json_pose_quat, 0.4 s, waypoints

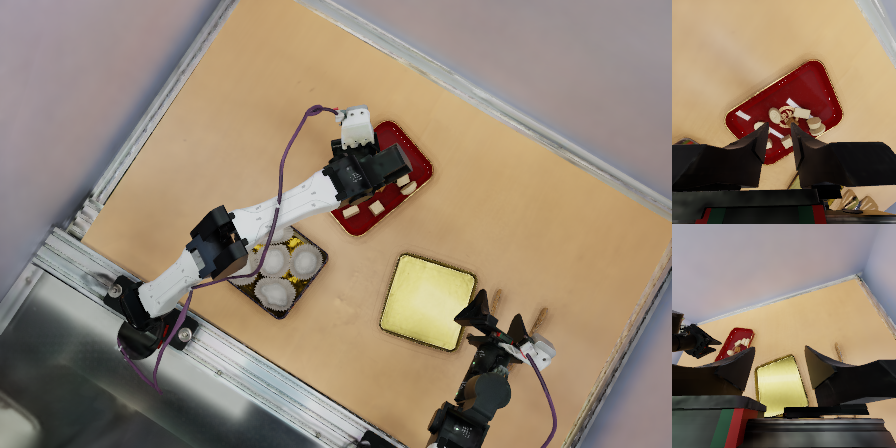R 361 -277 235, 98 6 -20, -2 -94 -34, 81. L 484 86 95, 49 30 -82, 65 -75 12, 37. Camera 183 -42 1485, 12 8 -99, 52 -85 0
{"right": {"position": [0.361, -0.277, 0.235], "rotation": [0.128, -0.766, 0.114, -0.620], "gripper": 0.081}, "left": {"position": [0.484, 0.086, 0.095], "rotation": [0.051, -0.887, -0.350, -0.296], "gripper": 0.037}}

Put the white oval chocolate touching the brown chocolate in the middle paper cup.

{"left": {"position": [0.479, 0.084, 0.094], "rotation": [0.057, -0.889, -0.353, -0.285]}}
